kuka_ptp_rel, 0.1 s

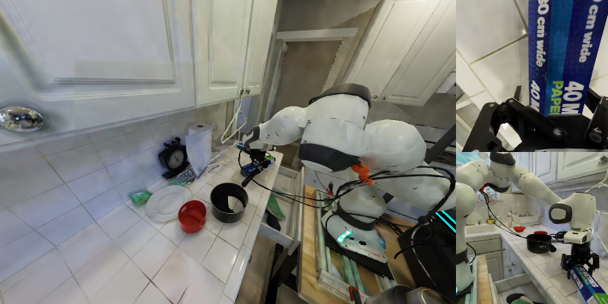R joints 51 57 -70 -130 70 129 50, 466 -208 26, -2 -8 -100, 92 -40 1, 88. Camera 321 561 584, 39 -76 -51, -87 -49 7

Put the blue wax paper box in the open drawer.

PTP_REL {A1 0.66, A2 0.24, A3 0.07, A4 0.14, A5 -0.71, A6 0.20, A7 1.19}
GRIP(87.8)
